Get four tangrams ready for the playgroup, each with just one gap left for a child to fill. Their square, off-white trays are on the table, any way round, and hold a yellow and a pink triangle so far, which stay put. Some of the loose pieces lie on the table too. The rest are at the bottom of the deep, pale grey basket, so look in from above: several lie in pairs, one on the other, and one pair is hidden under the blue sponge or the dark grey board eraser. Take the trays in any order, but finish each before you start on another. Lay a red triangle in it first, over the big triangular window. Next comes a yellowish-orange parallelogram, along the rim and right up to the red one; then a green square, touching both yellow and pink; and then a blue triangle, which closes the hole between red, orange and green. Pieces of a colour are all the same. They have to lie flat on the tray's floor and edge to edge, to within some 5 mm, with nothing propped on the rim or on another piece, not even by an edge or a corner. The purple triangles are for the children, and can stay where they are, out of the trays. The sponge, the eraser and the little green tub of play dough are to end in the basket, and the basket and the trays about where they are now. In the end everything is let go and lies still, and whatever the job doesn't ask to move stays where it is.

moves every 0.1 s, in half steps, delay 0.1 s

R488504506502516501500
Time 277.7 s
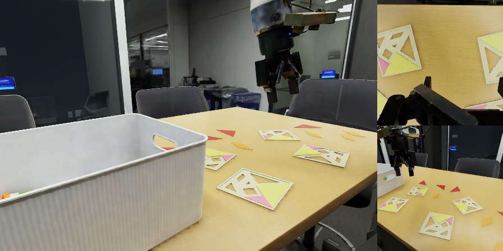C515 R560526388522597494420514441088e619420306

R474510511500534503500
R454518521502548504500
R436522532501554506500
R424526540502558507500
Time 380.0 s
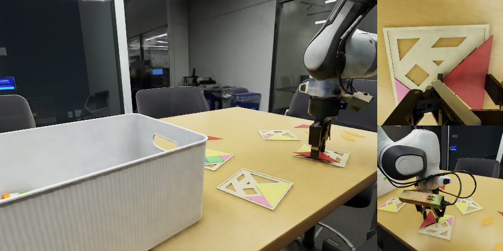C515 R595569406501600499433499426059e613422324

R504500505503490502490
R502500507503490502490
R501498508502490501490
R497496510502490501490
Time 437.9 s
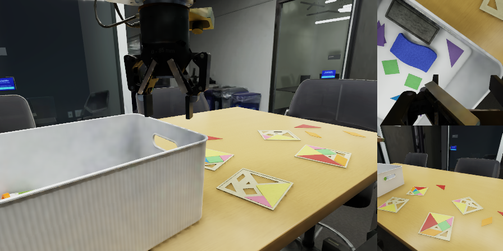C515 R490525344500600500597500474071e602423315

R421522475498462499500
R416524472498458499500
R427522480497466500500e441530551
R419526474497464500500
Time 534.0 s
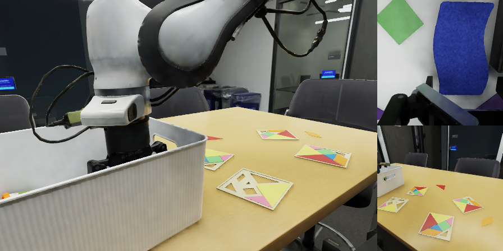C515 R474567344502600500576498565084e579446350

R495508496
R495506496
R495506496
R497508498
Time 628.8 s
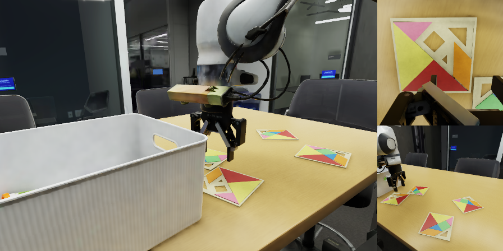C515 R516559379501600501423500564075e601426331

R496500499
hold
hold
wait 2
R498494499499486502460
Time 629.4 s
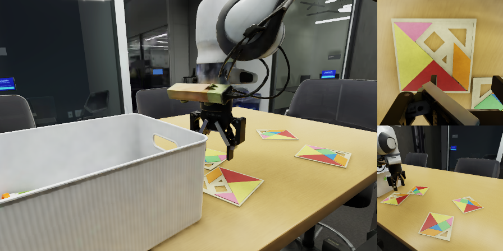C515 R516558379501600500422501563075e601426331

R498486499499470502460
R503486490500458500460
R509488482502452501460
R514498475503450500460
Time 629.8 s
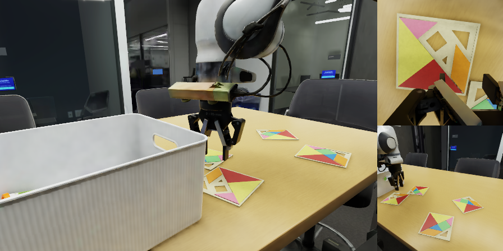C515 R515558379500600498416501554054e602426332

R519508475504450501460
R525520474506450499469
R525526477507450500478
R523530480507450500487
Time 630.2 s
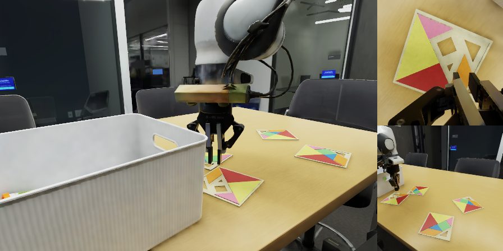C515 R515559374501600496404502527014e601426331

R522532484509448502500
R518534489509450502500
R516534492508456503500
R512532494506462502500
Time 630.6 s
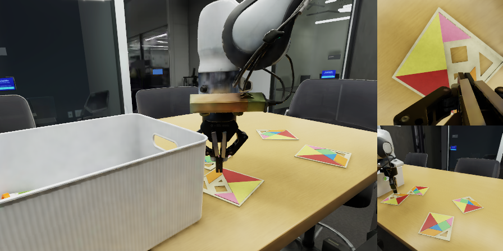C515 R517563371501600497400502503005e601426331

R508524499505474504496
R506522499505484504514
R504522501505490504500
R507524500506494502500
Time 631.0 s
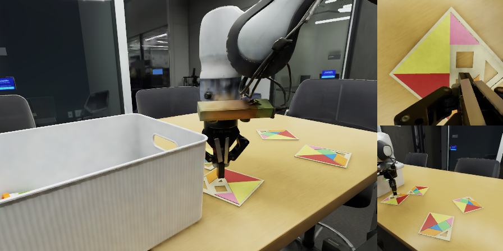C515 R518566370501600497400501491008e601427333

R508526499506496502492
R507522500508498503485
R506518502508500503487
R506512505508500503500
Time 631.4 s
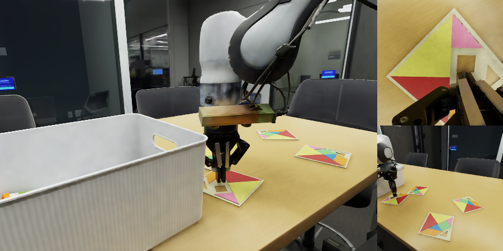C515 R518568369501600497401501488006e600428335

R506510505506502502500
R508508506506502502500
R508508506506502502500
R508506503506502502497
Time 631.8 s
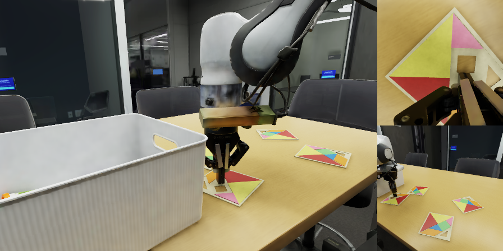C515 R518569369501600497401501487004e600428335

R506504502504502501514
hold
hold
R500496500503500500492
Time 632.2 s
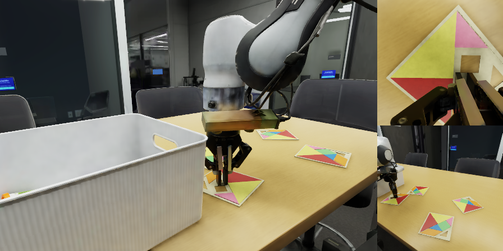C515 R519570370500600499401500488015e600428335

R501496498501500498486
R501496498501500498489
hold
R500496500
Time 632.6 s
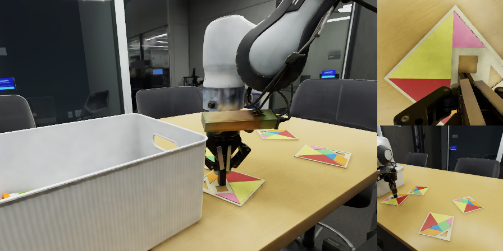C515 R518570370500600499401500489004e600428335

R502496501
R502496501
hold
hold
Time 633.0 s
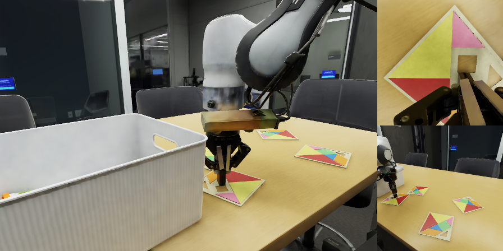C515 R518570370500600500401500488004e600428335

hold
hold
hold
hold
hold
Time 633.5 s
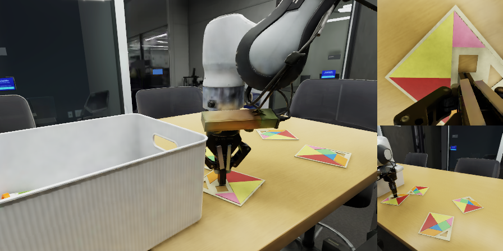C515 R519570370500600500401500488004e600428335

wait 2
R500502500
R503502500
R504502501
R509502502
R517502498
R525502497
R532502494
R535500494
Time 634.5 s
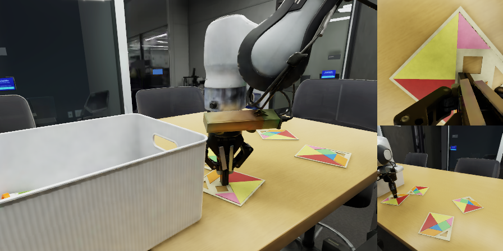C515 R520570370501600500401501489004e600428334

R536500495
R536500495499498504496
R535500497500498507514
R534500495500498507500
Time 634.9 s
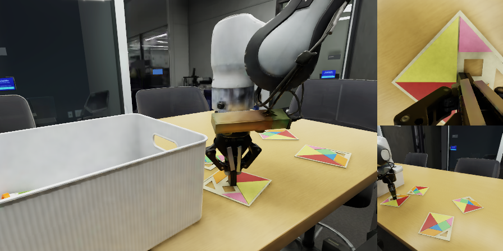C515 R525570368503600500400503491004e602426330

R535500494501498506500
R535500494499496504493
R532500494499496504486
R528500496501496506489
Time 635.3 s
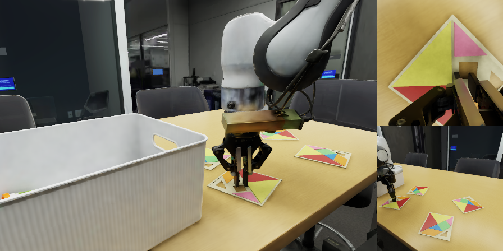C515 R529570367502600500400502492016e603425327

R521500499501496506500
R521502499501496506500
R521502499501496506500
R521502499501496506500
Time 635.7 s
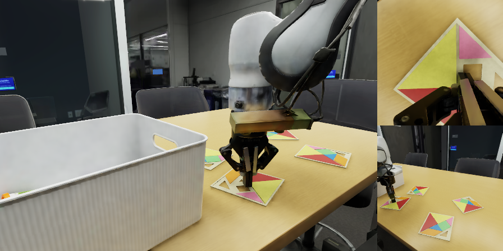C515 R533570367502600500400502493005e604424323

R517502500501496506496
R512502501502494504514
R506502502500494503500
R500502503499494504500
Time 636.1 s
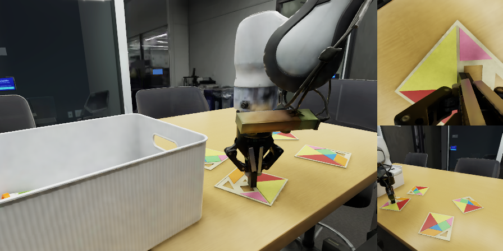C515 R536569366502600500400502493007e605423320

R500504503499494504493
R500504503499496504486
R500504503499496504489
hold
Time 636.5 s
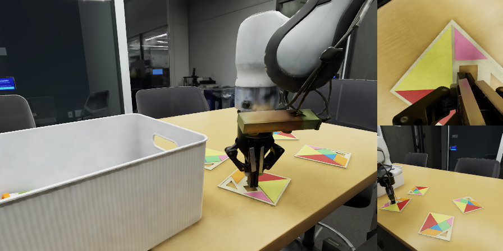C515 R536570366501600500400501491006e605423320

hold
hold
hold
hold
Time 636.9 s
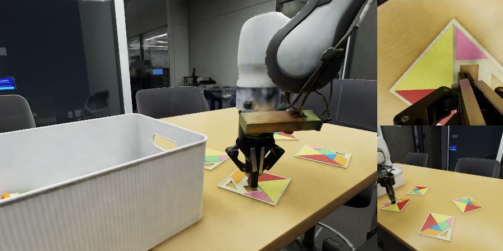C515 R536570366500600500400500490005e605423320

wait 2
R493500492500494500496
R488500486500488500514
R488500486500488500500
R488500483500492500500
R488500483500496500493
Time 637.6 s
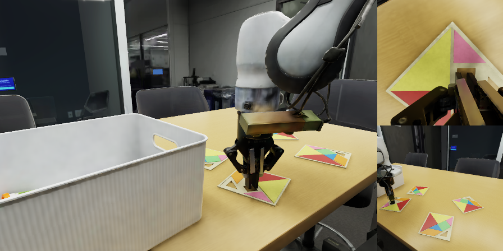C515 R535570365500600500401500486015e605423320

R489500482500496500486
R492500484500498500489
R495500484
R499500484
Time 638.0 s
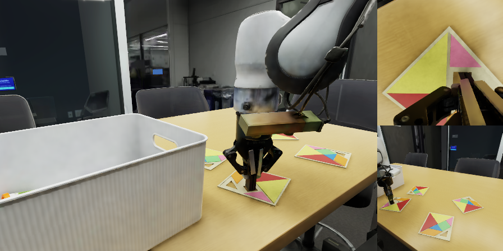C515 R534570363500600500401500484005e605423319

R501500486
R501498488
R502498487
R504498488
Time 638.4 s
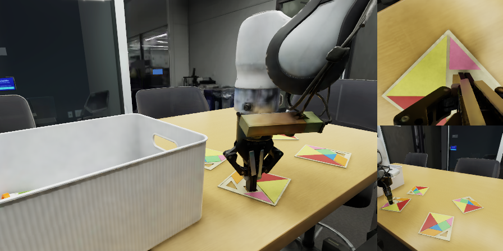C515 R534570363500600499401500485005e605423319

R504498488
R503498490
R502498491
R499498492
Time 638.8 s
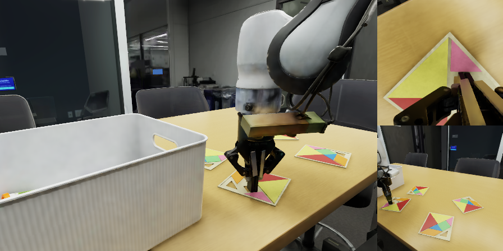C515 R535570362500600499401500485005e605423318

R499498492
R499498494
hold
hold
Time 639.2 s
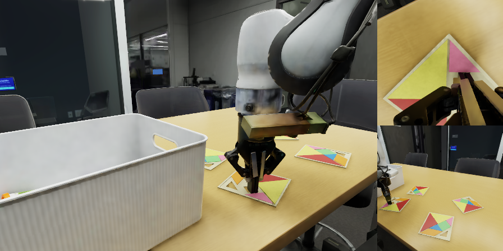C515 R534570361500600500401500484005e605423317

hold
hold
hold
hold
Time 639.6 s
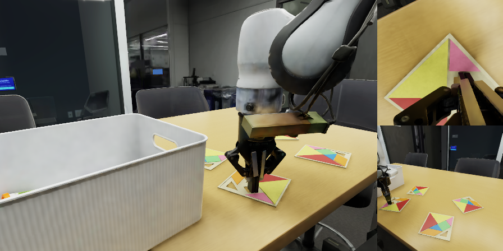C515 R535570361500600500401500484005e605423317

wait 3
R501502498
R505502496
R507502498
R508500496
R508500499
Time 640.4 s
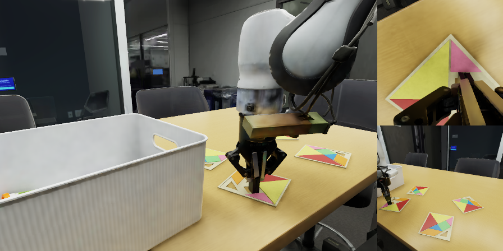C515 R535570361500600500401500485005e605423317

R508498499
R508498499
R507498500
R502498507
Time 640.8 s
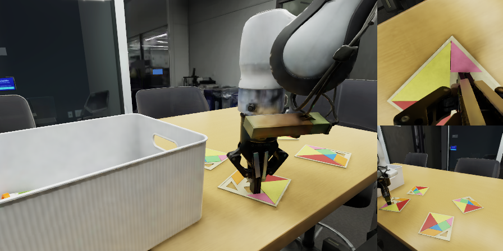C515 R536570360500600499401500485005e605422316

R499498512
R495498529
R493498542
R490500543
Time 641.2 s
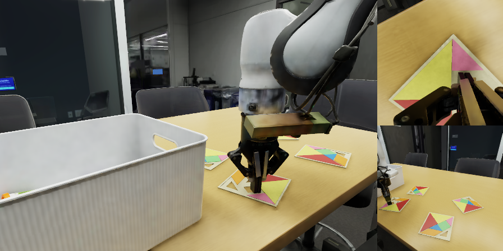C515 R536570361500600500401500486005e605422316

R489502544
R488506539
R488508536
R487508533
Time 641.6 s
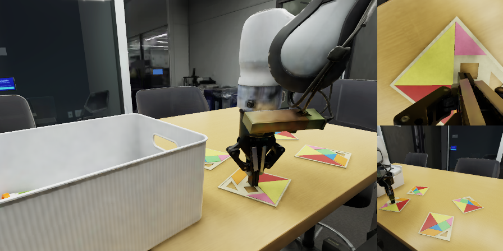C515 R536569366500600502401500485005e605423318

R488508529
R493508522
R497508518
R499508514
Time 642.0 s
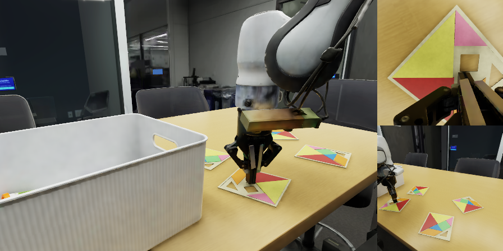C515 R535569369499600502401500485005e605423320

R499506512
R500506510
R502506507
R502506507
R505506506
R505506506
R505506506
R505506506
R505506506
R505506504
R502506501
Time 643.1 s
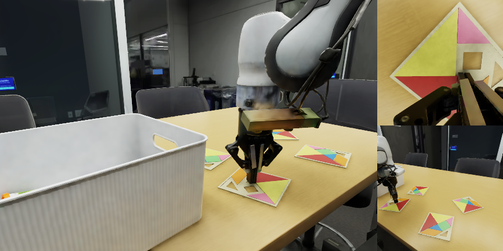C515 R536569370499600501401500485005e605423321

R497504498
R494500498
R496498499
R496498499
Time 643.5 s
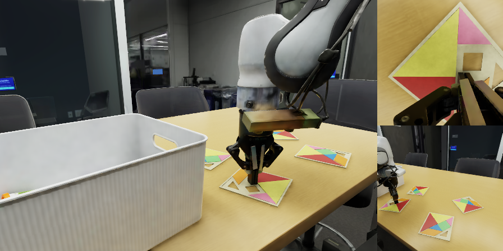C515 R537570370500600500401500484005e605423322

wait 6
R499498502
R497496500
R497482500
R498468499
